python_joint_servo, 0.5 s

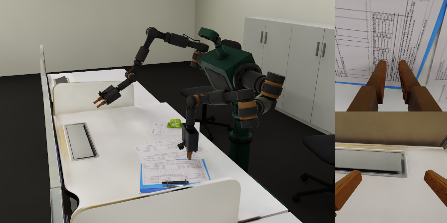R joints 46 79 92 78 -19 -31 5, 706 -352 131, 86 6 -50, 8 -100 1, 72. L joints -44 49 26 -121 -91 71 -68, 387 337 48, 1 1 -100, -16 -99 -1, 13. Camera 988 1673 812, -32 -88 -34, -94 35 0
right.servo_j([0.801, 1.373, 1.603, 1.360, -0.339, -0.536, 0.079])
right.gripper.move(0.072)
left.servo_j([-0.763, 0.855, 0.452, -2.104, -1.592, 1.238, -1.189])
left.gripper.move(0.013)

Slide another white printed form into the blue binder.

left.servo_j([-0.751, 0.910, 0.444, -2.153, -1.574, 1.228, -1.311])
left.gripper.move(0.020)
